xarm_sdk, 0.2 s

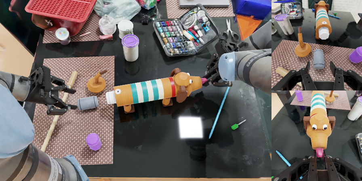R 461 -235 76, -10 57 -82, 98 19 0, 20. L 391 235 71, 14 -70 -70, -98 -20 0, 62. Camera 1 -7 854, 48 3 -88, 1 -100 -2
right.set_servo_cartesian([460.7, -234.9, 76.4, 179.9, -35.2, 100.8])
right.set_gripper_position(195)
left.set_servo_cartesian([391.0, 234.5, 70.7, 179.9, -45.3, -78.6])
left.set_gripper_position(598)

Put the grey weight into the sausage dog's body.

right.set_servo_cartesian([460.7, -234.9, 76.3, 179.9, -35.2, 100.8])
right.set_gripper_position(0)
left.set_servo_cartesian([390.9, 237.8, 69.9, 179.9, -45.3, -78.6])
left.set_gripper_position(604)
